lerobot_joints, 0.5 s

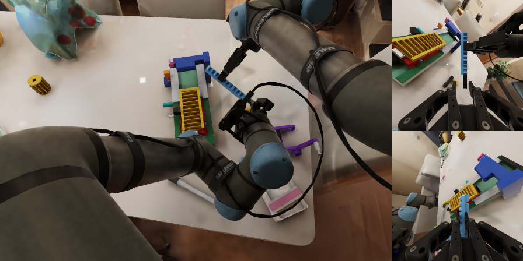R joints -63 -130 -67 -94 136 -55, 579 58 165, -53 55 -65, 74 -8 -67, 14. L joints -126 -111 -127 10 124 -83, 483 -29 142, 80 13 -59, 55 -54 63, 35. Camera 84 12 758, 45 15 -88, 16 -98 -8
{"right_j1.pos": -62.9, "right_j2.pos": -130.3, "right_j3.pos": -67.2, "right_j4.pos": -93.6, "right_j5.pos": 136.1, "right_j6.pos": -55.5, "right_grip.pos": 17, "left_j1.pos": -125.9, "left_j2.pos": -110.7, "left_j3.pos": -126.9, "left_j4.pos": 10.5, "left_j5.pos": 124.1, "left_j6.pos": -82.9, "left_grip.pos": 40}

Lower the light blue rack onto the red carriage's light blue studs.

{"right_j1.pos": -62.9, "right_j2.pos": -130.1, "right_j3.pos": -68.4, "right_j4.pos": -92.2, "right_j5.pos": 137.5, "right_j6.pos": -53.3, "right_grip.pos": 0, "left_j1.pos": -127.2, "left_j2.pos": -112.9, "left_j3.pos": -126.5, "left_j4.pos": 12.9, "left_j5.pos": 126.3, "left_j6.pos": -81.6, "left_grip.pos": 41}
